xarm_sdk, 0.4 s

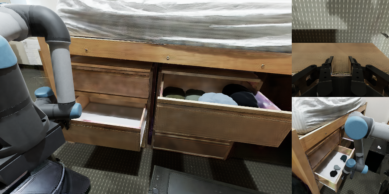R 357 329 -765, 21 5 -98, -21 98 1, 31. Camera -135 -374 -128, 83 28 -49, 34 -94 4
arm.set_servo_cartesian([357.0, 328.8, -765.1, 179.7, 12.5, -167.8])
arm.set_gripper_position(306)

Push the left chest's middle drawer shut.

arm.set_servo_cartesian([386.0, 331.0, -765.7, 180.1, 16.5, -168.0])
arm.set_gripper_position(307)
